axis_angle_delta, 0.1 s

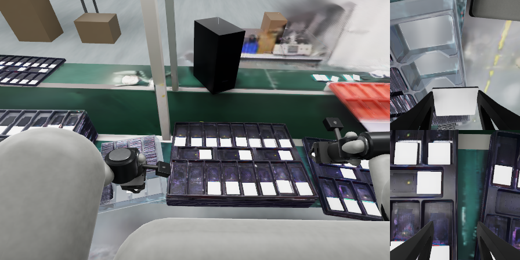R 469 -382 115, 53 0 -85, 0 -100 0, 47. L 372 241 58, -1 8 -100, -100 -10 1, 46. Base. Camera 62 56 656, 69 -1 -73, 1 -100 2

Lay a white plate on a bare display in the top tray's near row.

right position: 0.0 0.0 0.0; gripper: 4.8
left position: 0.8 -1.0 0.5; rotation: 0.52 -0.85 -0.07 1.1; gripper: 4.3
base: 0.0 0.0 -0.1
